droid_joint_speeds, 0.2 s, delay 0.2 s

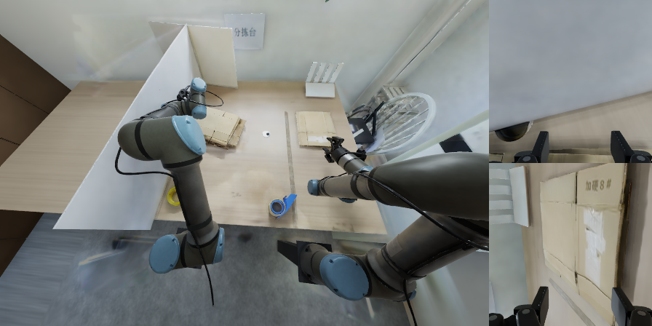R joints -89 -120 -136 46 97 90, 591 -396 113, 86 12 -50, -51 0 -86, 61. L joints -77 -135 -74 -45 119 -58, 788 485 83, 15 54 -83, 96 -26 0, 60. Camera 102 10 785, 44 7 -90, 10 -99 -3

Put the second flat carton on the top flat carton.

[0.03, 0.00, 0.03, -0.04, 0.14, -0.04, 0.31, -0.05, 0.04, -0.05, 0.00, 0.01, -0.05, 0.32]
